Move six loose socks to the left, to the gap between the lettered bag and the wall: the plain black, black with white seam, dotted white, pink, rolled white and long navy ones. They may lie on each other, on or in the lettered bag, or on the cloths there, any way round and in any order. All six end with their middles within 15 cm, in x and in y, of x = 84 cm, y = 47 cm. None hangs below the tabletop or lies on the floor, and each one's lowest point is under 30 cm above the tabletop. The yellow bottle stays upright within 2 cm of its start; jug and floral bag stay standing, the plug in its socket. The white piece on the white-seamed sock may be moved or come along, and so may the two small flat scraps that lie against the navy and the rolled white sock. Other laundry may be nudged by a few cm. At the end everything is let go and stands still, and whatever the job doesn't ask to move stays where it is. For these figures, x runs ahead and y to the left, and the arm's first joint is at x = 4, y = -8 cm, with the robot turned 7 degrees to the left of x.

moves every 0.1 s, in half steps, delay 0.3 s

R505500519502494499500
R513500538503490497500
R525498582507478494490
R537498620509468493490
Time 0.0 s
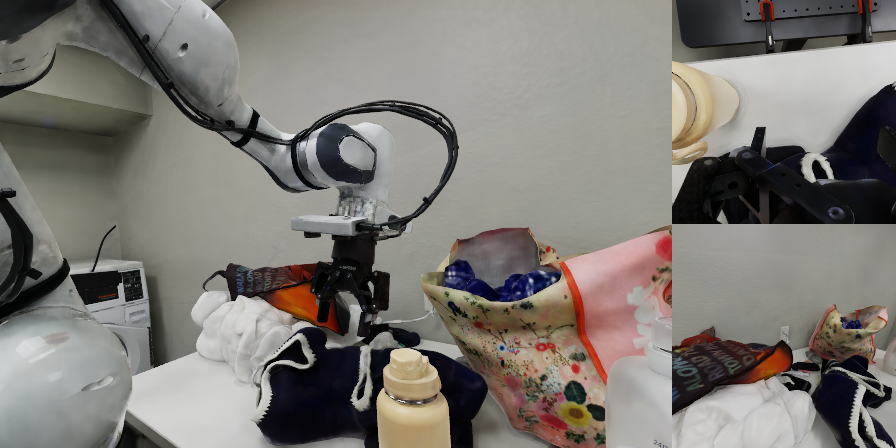C501 R501549383477596484428494570089e428450320

R548496653511460493484
R555498671511456493492
R560500679511454493486
R563502682511452495493
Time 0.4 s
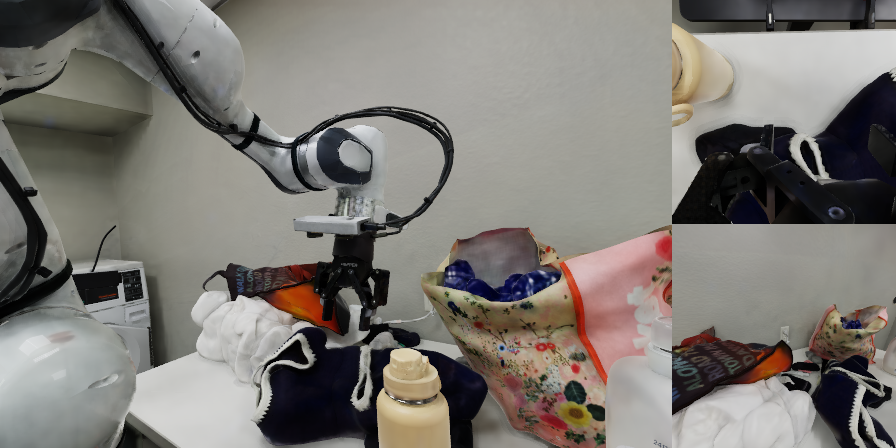C501 R503549393482597485421495562077e431450324

R563502682513452494486
R565504683513452494491
R568512680512452492484
R572520679512450492491
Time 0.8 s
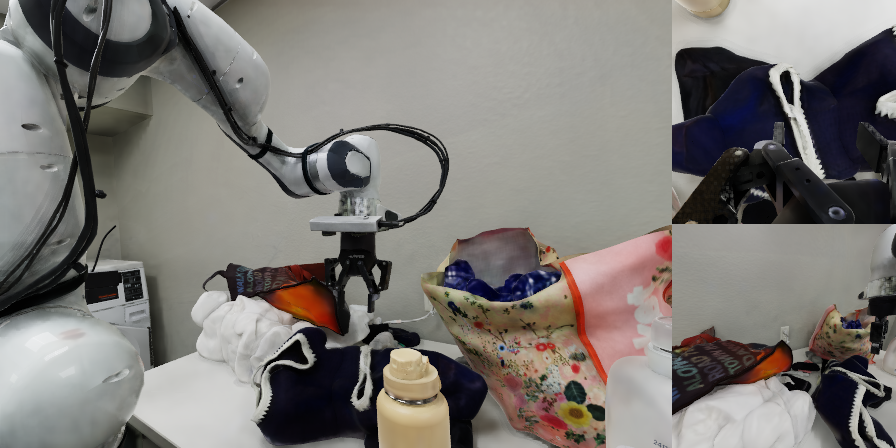C501 R510549417491599488409497542062e440451338

R577534674512448492488
R584548670514448490495
R590566660514448490500
R593578651514448490500
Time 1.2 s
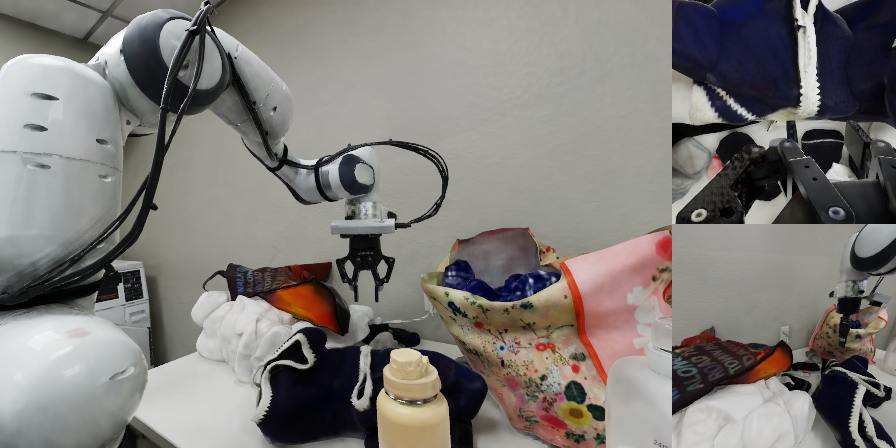C501 R518551442498600493402499518044e449457353

R598596637511450489500
R601606626511450489500
R602610613512454490500
R601610605514456490500
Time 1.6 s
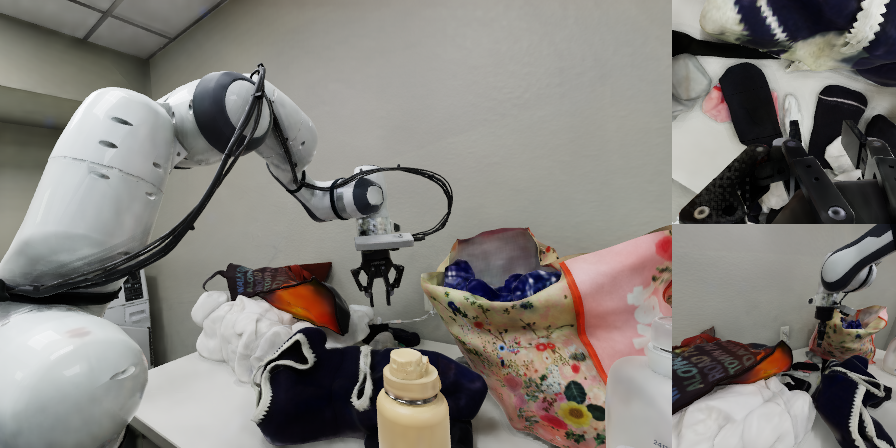C501 R529561463504600500400504493039e458467368

R591596591512460490500
R582582581512466490500
R564556565509472493500
R550536555509478493500
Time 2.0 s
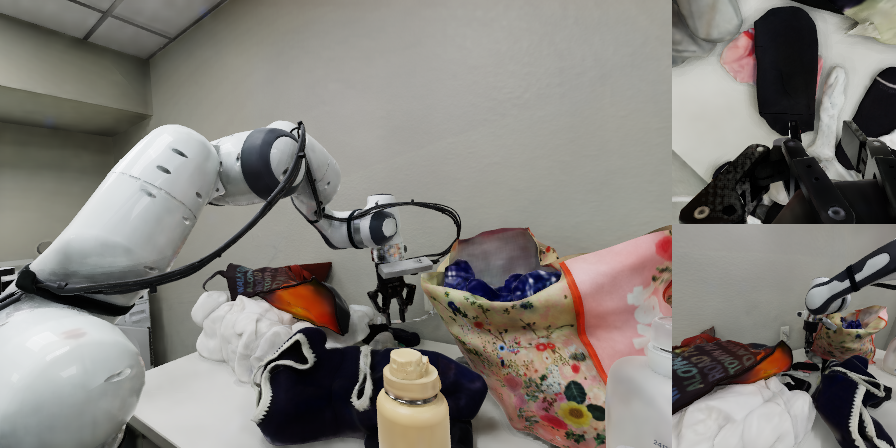C501 R541578478508599507405509471039e468481379

R536514540507486496500
R526500528505492496500
R520494519503494497500
R514492515
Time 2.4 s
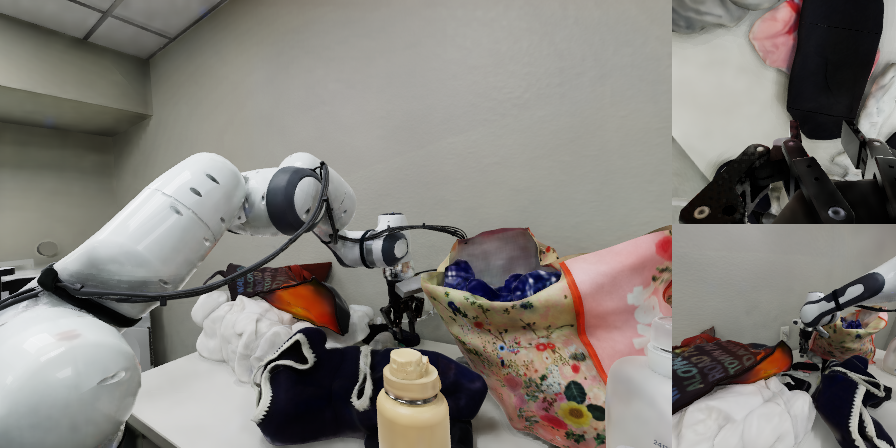C501 R548589485509599511409513460039e474493384

R511494509
R510496508
R507498504
R507500502
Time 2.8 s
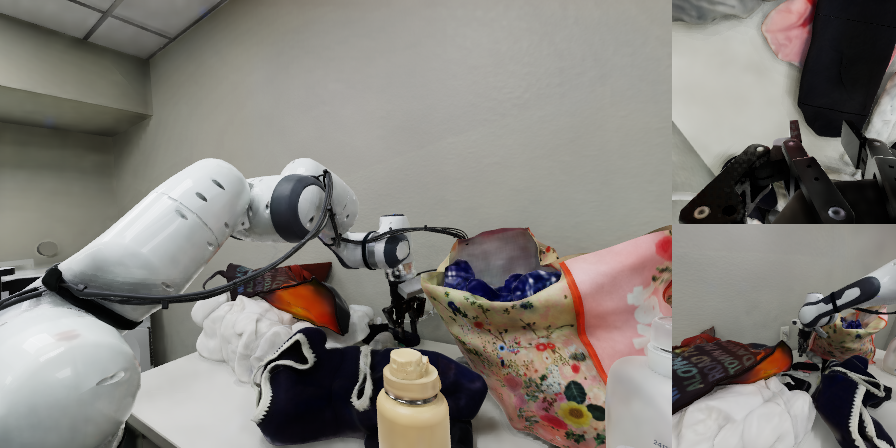C501 R550589487510599512410514459039e475495385

hold
hold
hold
R496498499
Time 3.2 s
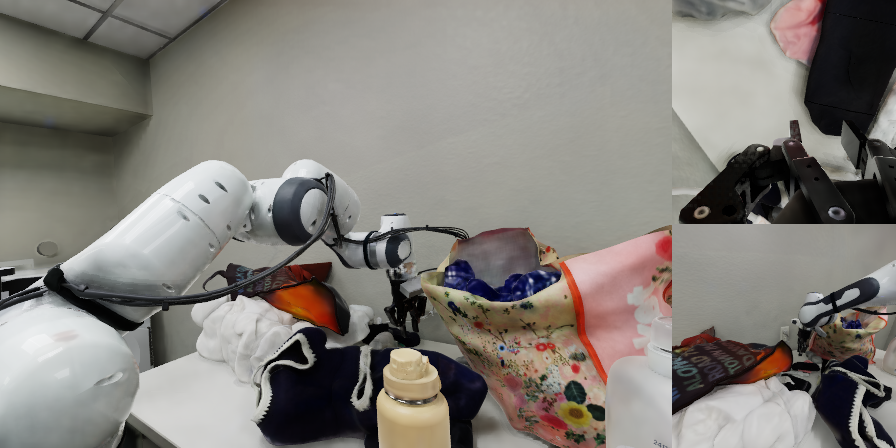C501 R551589488510599513411515457039e475496385

R498498499
hold
hold
R501518502
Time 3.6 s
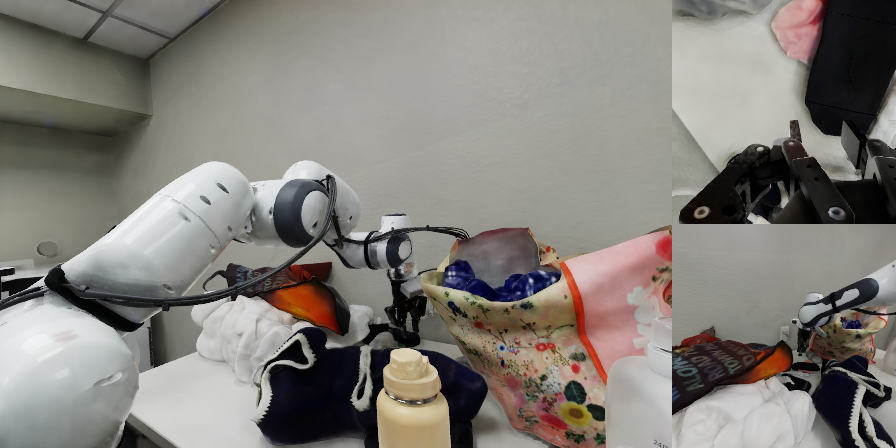C501 R551589488510599513411515457039e476497386

R504536505
R508566512
R514590521503500497500
R517590524
R518582526505500496500
R517558522
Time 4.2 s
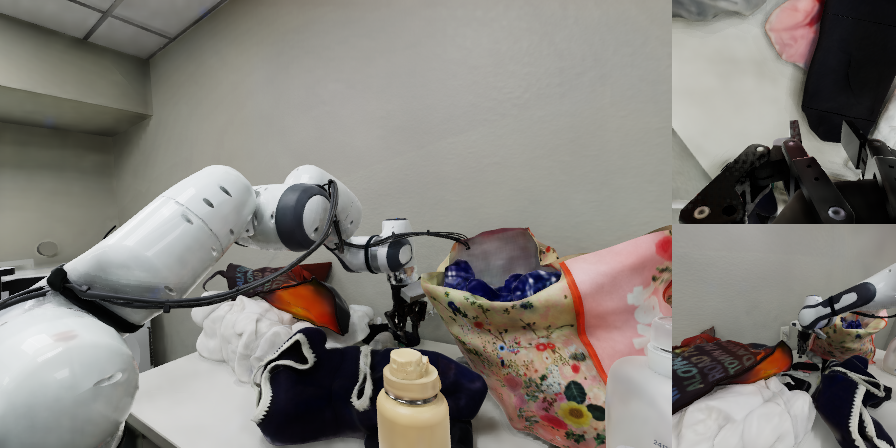C501 R551594488509599512411513457039e476500386

R515538523505500496500
R511522518503500497460
R508518512503500497460
R506518507501500498463
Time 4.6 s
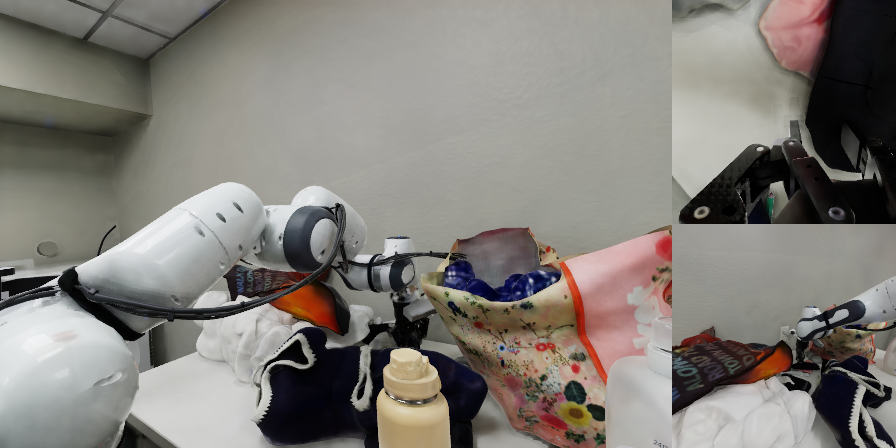C501 R552605489509599512411513457039e478507389

R504516505501500498473
R504514505501500498483
R503514503501500498490
R503512503501500498491
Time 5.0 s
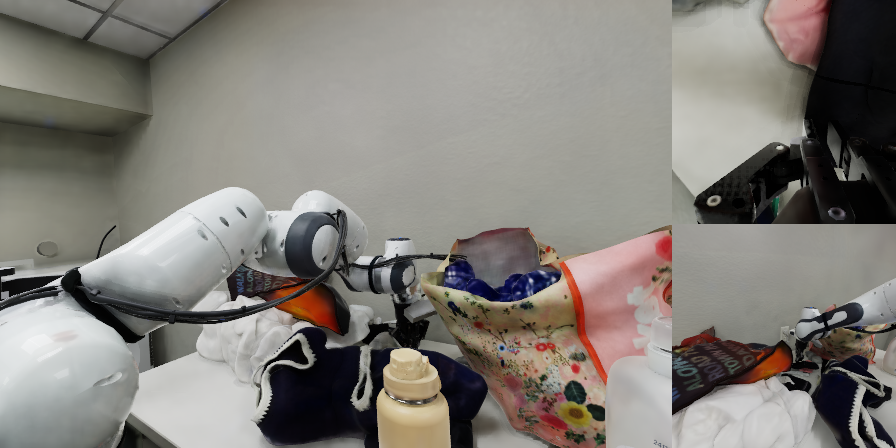C501 R553606491509599513411514457013e478510389

R503510503501500498491
R503508503
R501508502
R500508500
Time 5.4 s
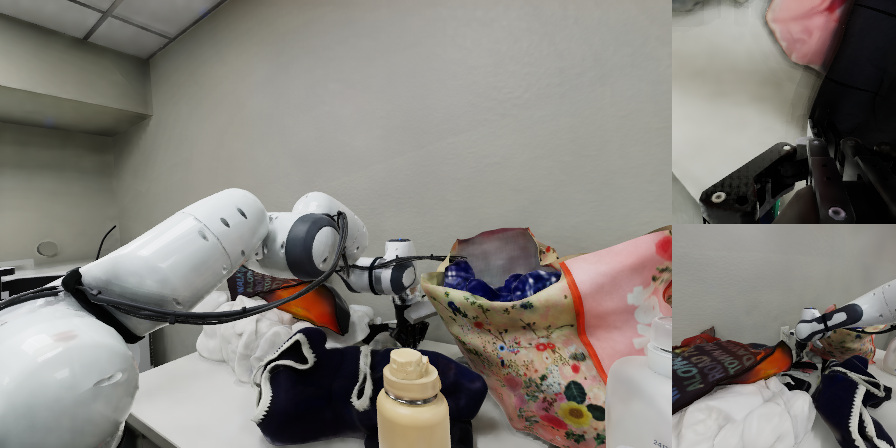C501 R553607491510599513411515457009e478510389

R500506500
R499506498
R499506498
R499506498
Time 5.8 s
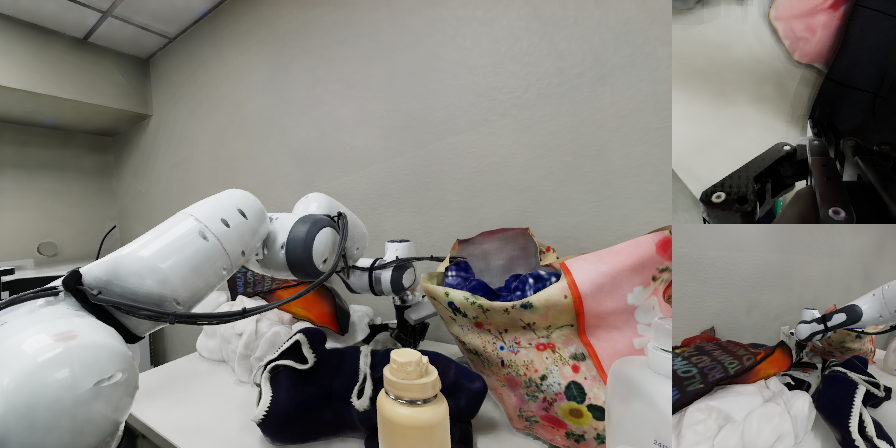C501 R553607492510598514411515457009e478510389

R499506498
R499506498
R499506498
R499506498
R499506498
R499506498
R499506498
R498506499
R498506499
R498506499
R496484495
R493464491
R488416487500502500491
R483370482
R473324478504510499491
R462298473504516501491
R449288466505520505491
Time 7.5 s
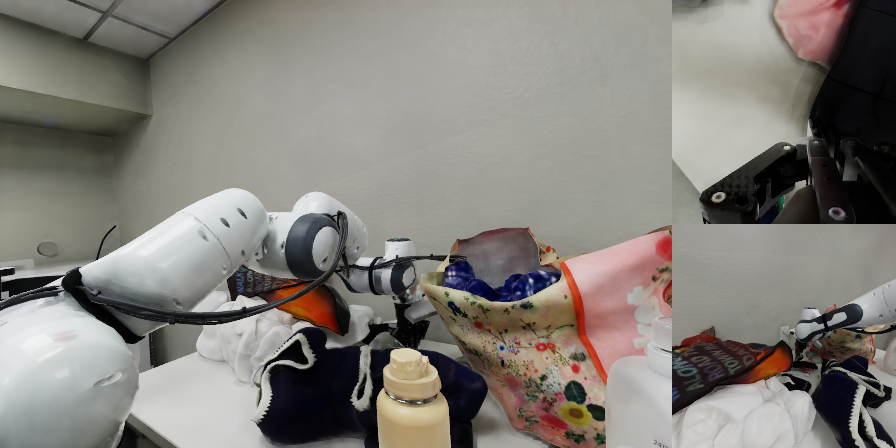C501 R554604493511598515411517457009e478509389

R442290462506524507491
R439298461508524506491
R439304461508526506491
R437310466508526508491
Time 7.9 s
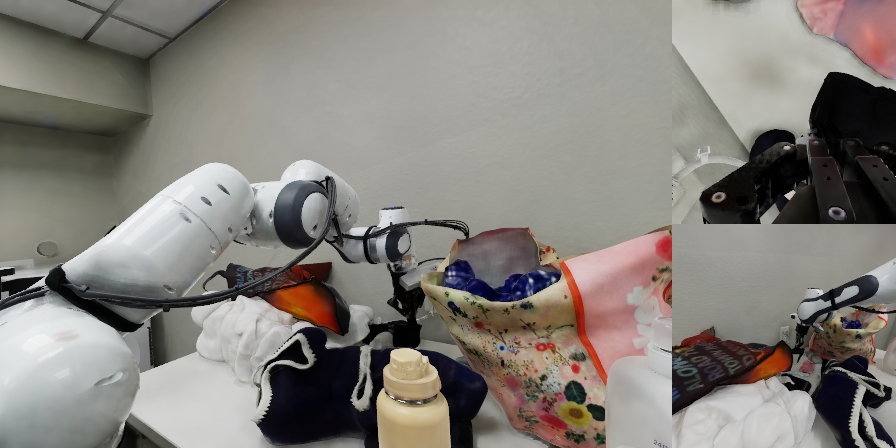C501 R554579494515597520410522463009e475496385

R434312471510526508491
R419322485513528509491
R406330499515528510491
R382356522516528514491
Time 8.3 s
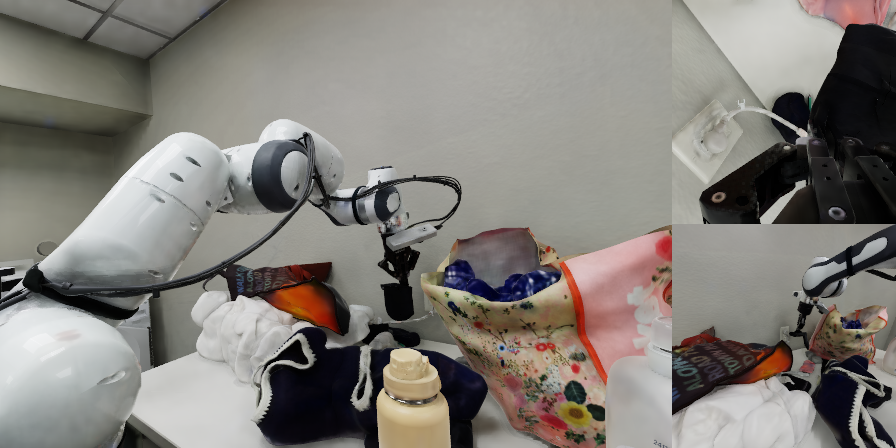C501 R549550494518595525407525474009e469482379

R367376539519526516491
R354410557519524517491
R349434569522522519491
R348458579522522519491
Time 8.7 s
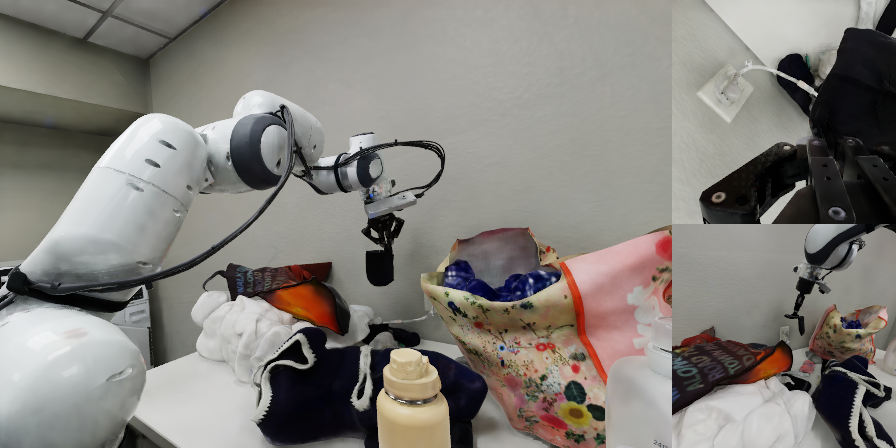C501 R538527499520593532404525488009e462475376

R349472585524520518491
R352480586524518518491
R355486590524518518491
R357488591522518519491
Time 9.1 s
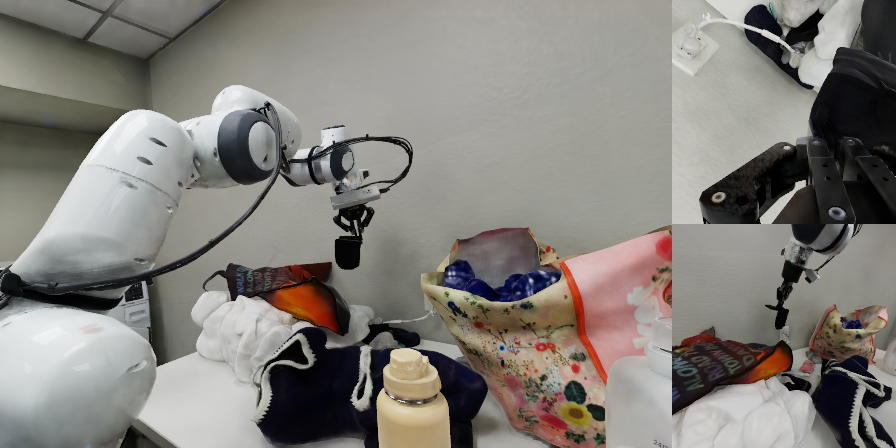C501 R517519513517590541402519499009e455472378

R360486595522518519491
R366488595521516517491
R373488597521516515491
R398510582514516513491
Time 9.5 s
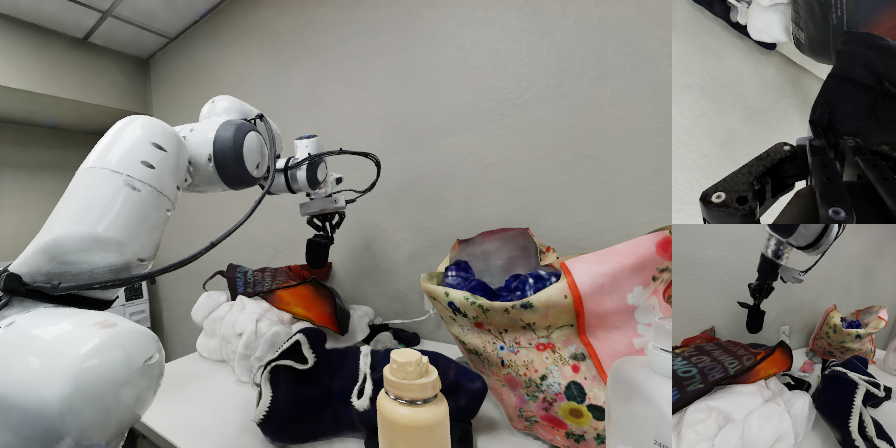C501 R494519529514585550401511508009e449474382

R420532570507514511491
R453576548498512509491
R480608534489510507491
R500630521483508507491
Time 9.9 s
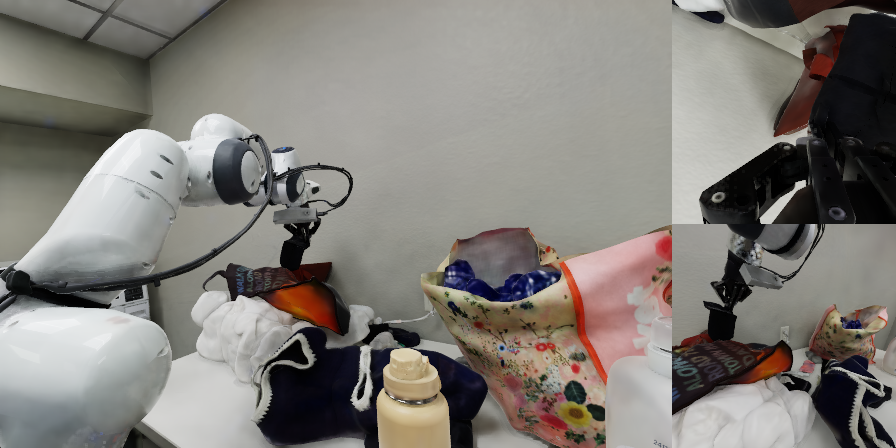C501 R474522543510582557401503514009e444480389

R506636515481508505491
R507618509480506503491
R504598505482506503491
R501574502486506502491
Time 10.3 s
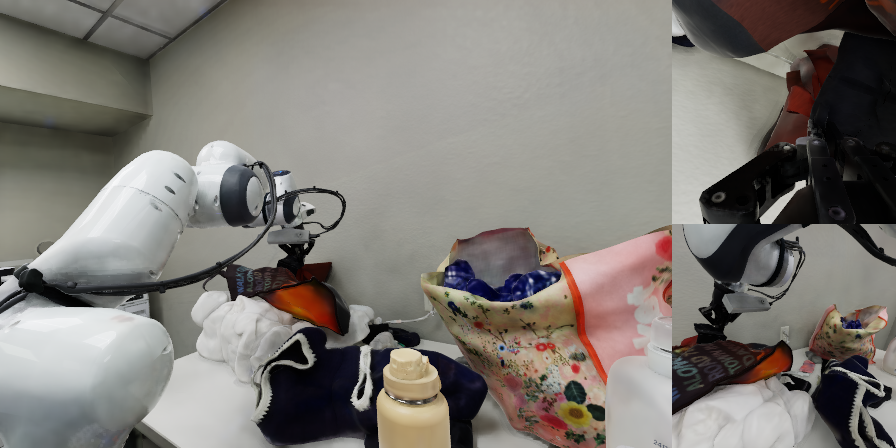C501 R469542548508585552401500516009e444489396

R500562500488506503491
R495546497490506503491
R495536495490504503491
R493514496492504502491
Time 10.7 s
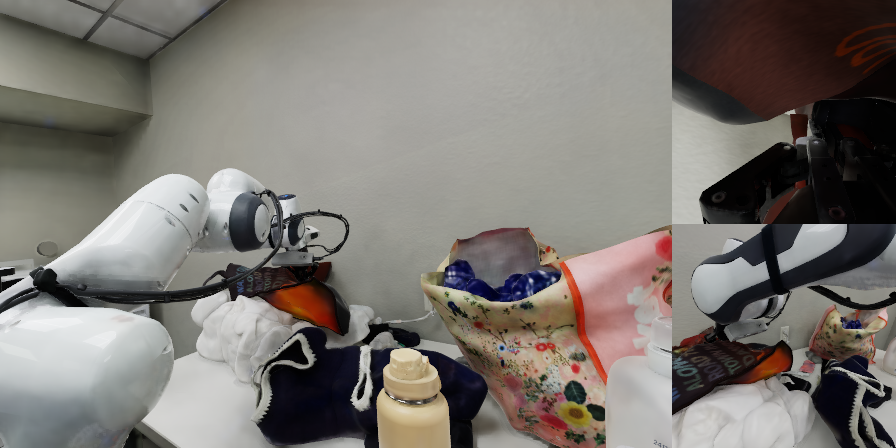C501 R470562549508589545401500517009e445500401

R493506496494504502491
R493504498496504501520
R493502498496504501520
R493502498496504501519
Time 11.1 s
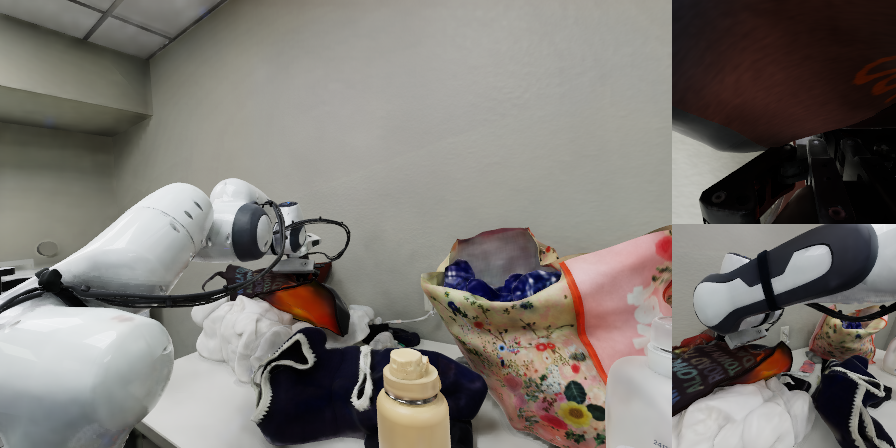C501 R470567549507590542401500517009e445504403

R493502498496504501510
R493500498
R493500498
R493500498
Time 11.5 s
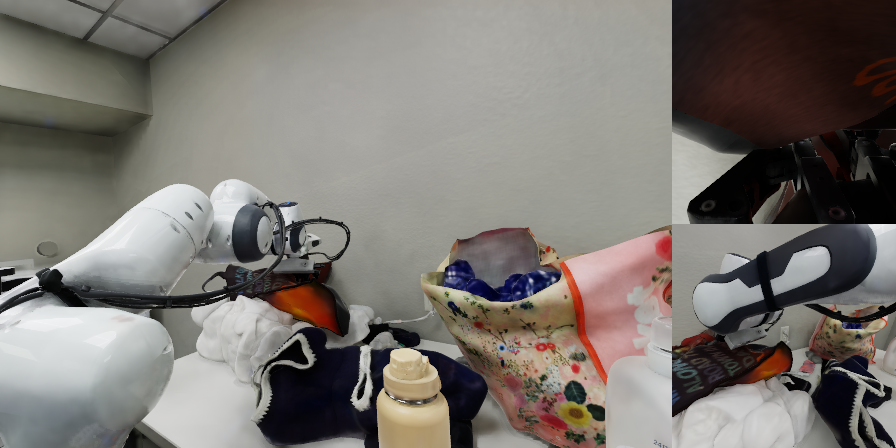C501 R470568549507590542401500517028e445505403

R493500498
R493500498
R493500498
R493500498
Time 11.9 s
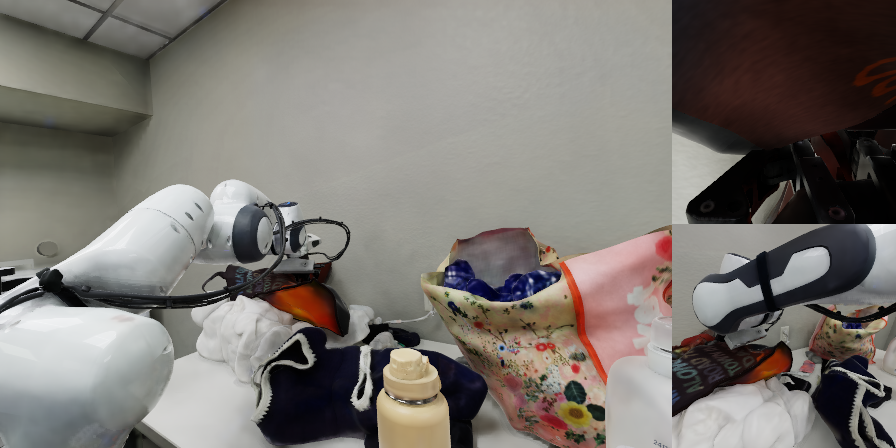C501 R470568549507591542401500517029e445505403

R493500498
R493500498
R493500498
R493500498
R493500498
R493500498
R493500498
R493500498
R493500498
R493500498
R493500498
R493500498
R493500498
R493478496500504500500
R492458494
R492408488508504500500
R491362482512504499500
R504338462510510499500
R515332440507514502500
R550368410500526506500
R580410385493536512500
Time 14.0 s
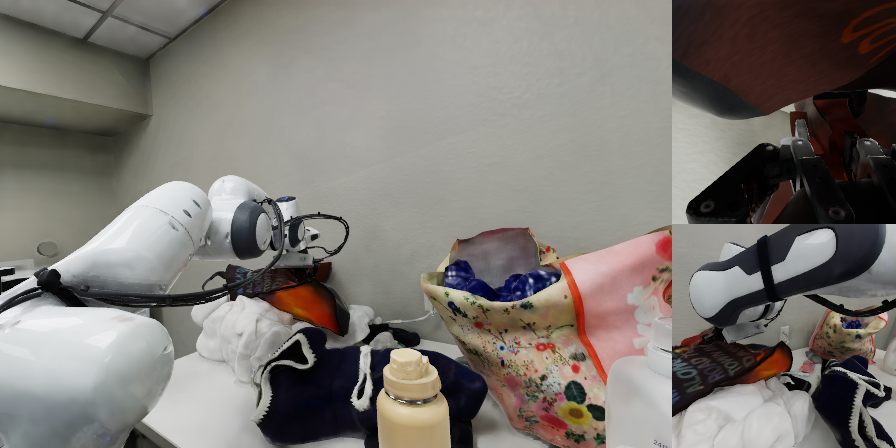C501 R470559551508588547401500517029e444501402

R609452362488548518500
R622478348484554523500
R624490339482556526500
R619490339483556528500
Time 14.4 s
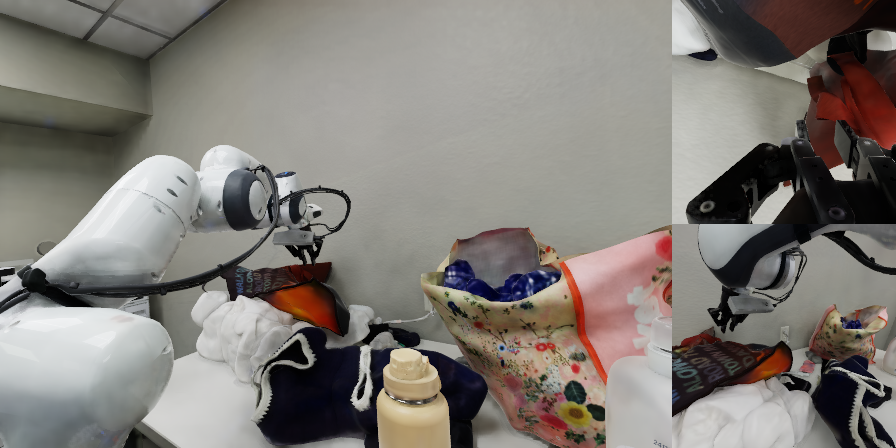C501 R478540545513586549404499528029e445489395

R613486338483558528504
R610484341483558528500
R606484344485558527505
R606484349485558529500
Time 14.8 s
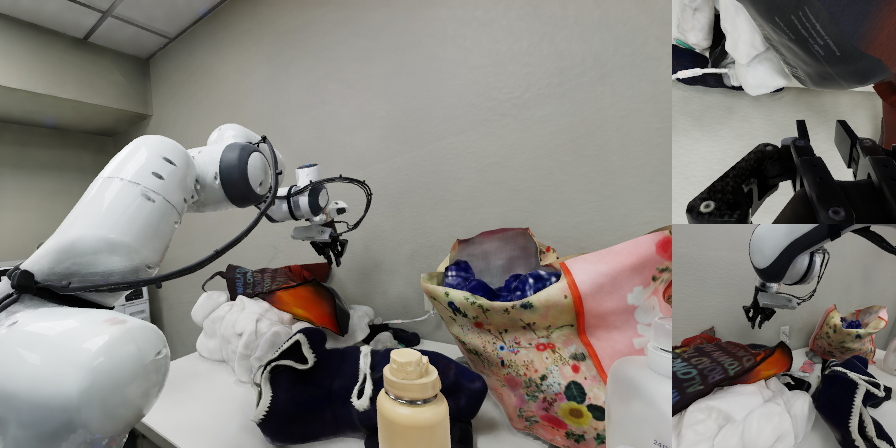C501 R502541527518590540415493553029e450481388

R605496353485560529500
R604506357485562529500
R595534370485566529500
R588558384486570531500
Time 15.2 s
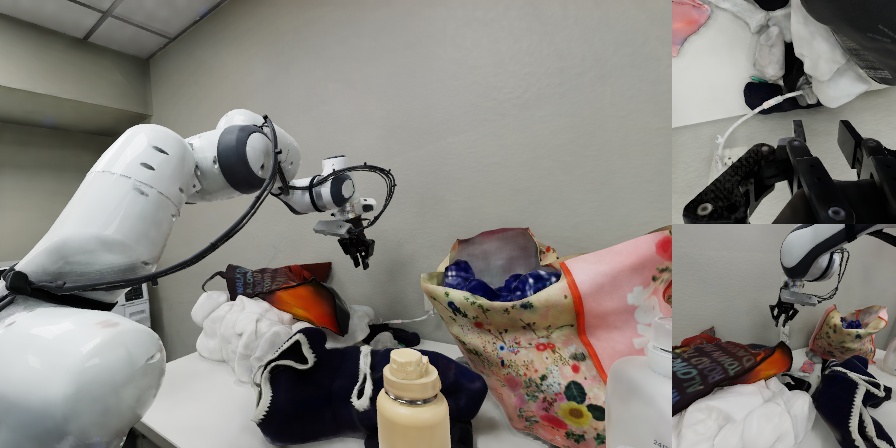C501 R523541507519594528435491575034e455477383

R565598414485568529500
R548626441485566527500
R524644468486560525500
R511648487487556522500
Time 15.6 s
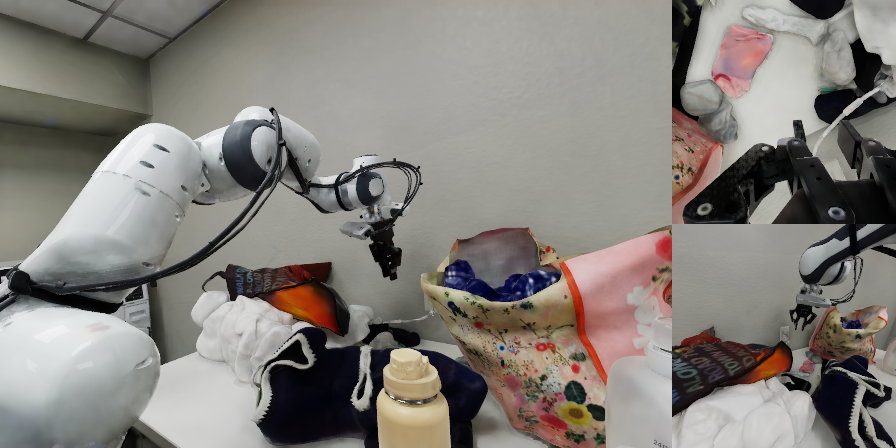C501 R541549488514598515463491593034e461478381

R503628495489548520500
R503604497490544517500
R503564497494534514500
R503536497497528513500
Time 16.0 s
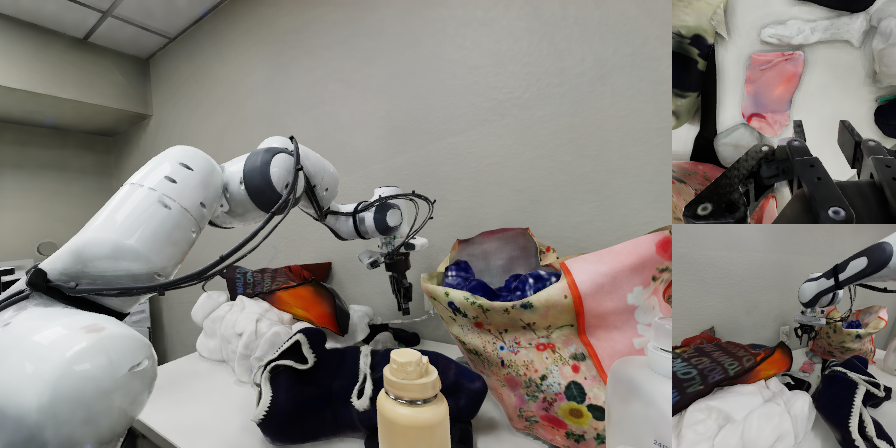C501 R546574482507600504491496600034e466489386

R499504496499520511500
R496484495500514508500
R493472496500510508500
R490470494500508508500
